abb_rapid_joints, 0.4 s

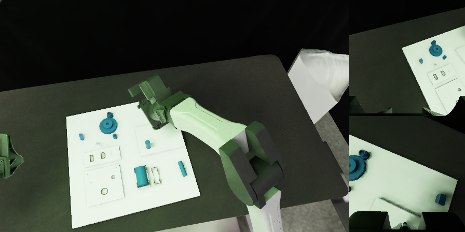R joints 27 120 92 -27 1 0, 444 -27 56, 51 25 -83, 45 -90 1, 9. L joints 28 84 80 -54 32 38, 327 350 208, 64 -25 -72, -34 -94 2, 51. Camera 14 -4 827, 50 -9 -86, -19 -98 0
T_ROB_R: MoveAbsJ [27.2,119.9,91.5,-27.2,0.7,0.1], vmax, fine, tool0;
T_ROB_R: g_MoveTo 9.2;
T_ROB_L: MoveAbsJ [28.2,84.0,80.2,-54.1,31.9,38.4], vmax, fine, tool0;
T_ROB_L: g_MoveTo 51.1;

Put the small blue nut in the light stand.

T_ROB_R: MoveAbsJ [31.5,117.4,99.3,-39.1,0.9,-0.4], vmax, fine, tool0;
T_ROB_R: g_MoveTo 0.0;
T_ROB_L: g_MoveTo 50.6;
